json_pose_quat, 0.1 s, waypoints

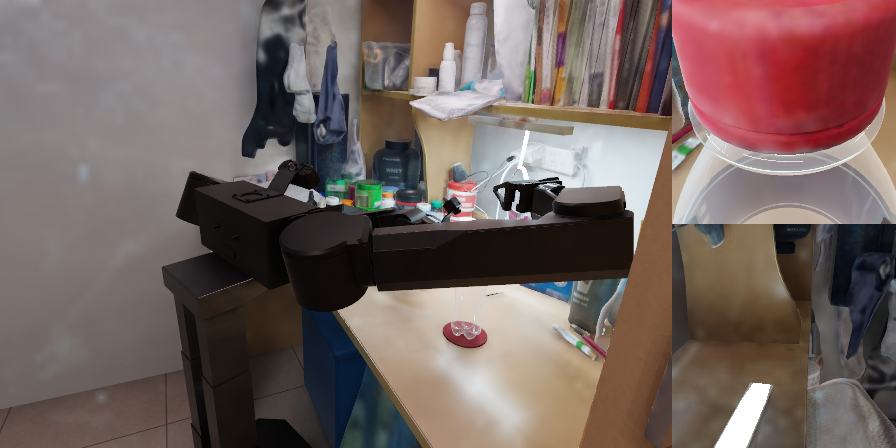R 692 -208 287, 45 89 -4, -90 44 -2, 90. L 466 -251 177, 5 -96 -27, -100 -5 -1, 64. Base. Camera -251 -631 540, 62 70 -34, 75 -66 0
{"right": {"position": [0.692, -0.208, 0.287], "rotation": [0.592, -0.385, 0.610, 0.360], "gripper": 0.090}, "left": {"position": [0.466, -0.251, 0.177], "rotation": [0.413, 0.573, -0.554, 0.440], "gripper": 0.064}, "base": [0.000, 0.000, 0.000]}

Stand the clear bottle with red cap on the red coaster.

{"right": {"position": [0.694, -0.208, 0.291], "rotation": [0.592, -0.385, 0.609, 0.361], "gripper": 0.091}, "left": {"position": [0.468, -0.252, 0.171], "rotation": [0.413, 0.574, -0.554, 0.439], "gripper": 0.024}}
